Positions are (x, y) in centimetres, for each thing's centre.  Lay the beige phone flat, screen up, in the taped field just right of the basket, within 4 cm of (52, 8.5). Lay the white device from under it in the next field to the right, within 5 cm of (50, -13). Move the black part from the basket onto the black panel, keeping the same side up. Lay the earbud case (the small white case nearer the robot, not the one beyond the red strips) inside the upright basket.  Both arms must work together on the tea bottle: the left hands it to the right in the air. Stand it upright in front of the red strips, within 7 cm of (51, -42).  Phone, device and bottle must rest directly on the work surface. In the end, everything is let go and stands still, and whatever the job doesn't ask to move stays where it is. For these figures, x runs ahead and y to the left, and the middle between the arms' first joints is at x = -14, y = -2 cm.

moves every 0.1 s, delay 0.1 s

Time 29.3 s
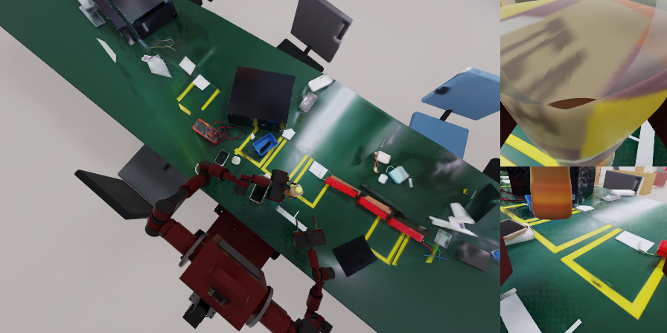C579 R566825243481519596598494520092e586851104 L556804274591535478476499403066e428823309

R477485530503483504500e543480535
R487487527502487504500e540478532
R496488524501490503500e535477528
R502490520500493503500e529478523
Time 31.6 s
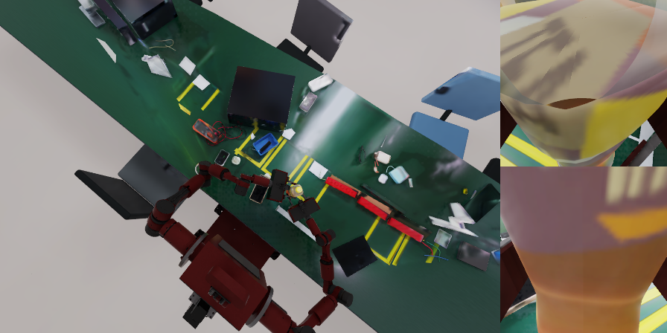C579 R553819276456514589590500544056e606837140 L556804274591535478476499403066e428823309

R500500500500500500460
R500500500500500500460
R500500500500500500460
R500500500500500500460
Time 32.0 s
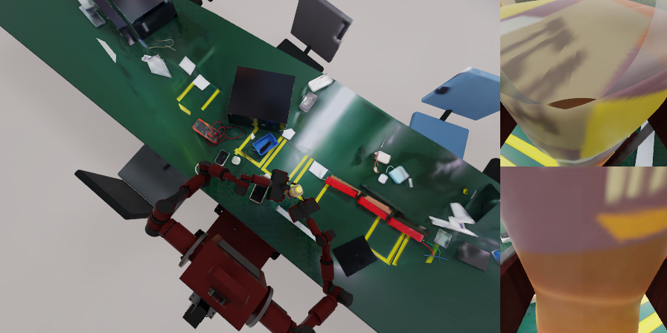C579 R553819276456514589590500544053e606837140 L556804274591535478476499403066e428823309

hold
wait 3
L500500500500500500526
L500500500500500500526
L500500500500500500517
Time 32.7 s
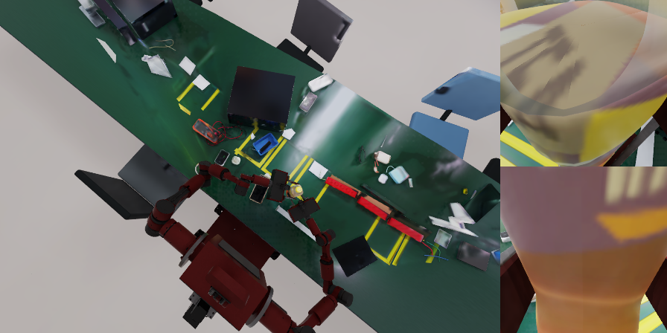C579 R553820276456515589590500544053e606837140 L556804273591535477476499403092e428823309

hold
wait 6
R529506501500507502490e500503488
R602525497500525504490e499510459
R679549474499543504490e496514427
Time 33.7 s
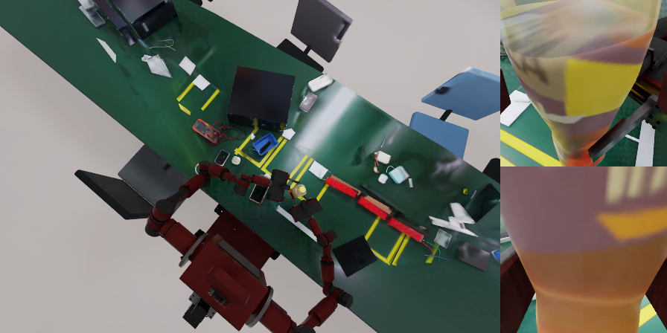C579 R572823276470512595596503529053e606839133 L556804273591535477476499403092e428823309

R621536474499528502490e497508449
R624539450499529499490e496503446
R655543421499537496490e494499432
R601530441497523496490e497497454
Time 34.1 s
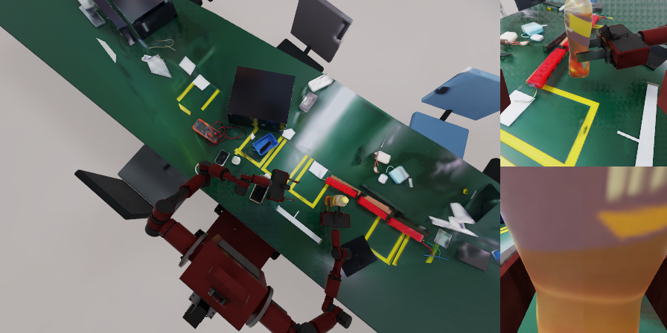C579 R637842254523514596597502477053e604842111 L556804273591535477476499403092e428823309

R547514465498511498490e497498477
R523507482500506499490e498499488
R509503493
R499500500
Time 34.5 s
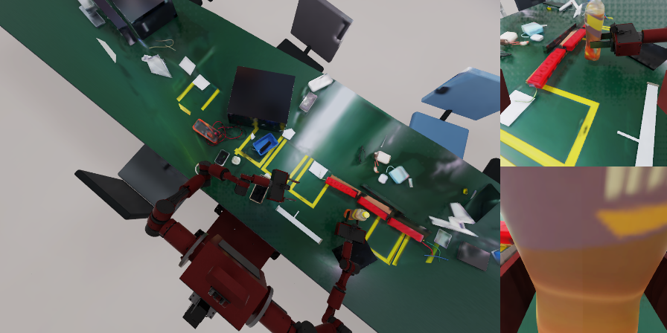C579 R648845245532514594595500467053e603841100 L556804273591535477476499403092e428823309

hold
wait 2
R500502501
R500504500
R500504500
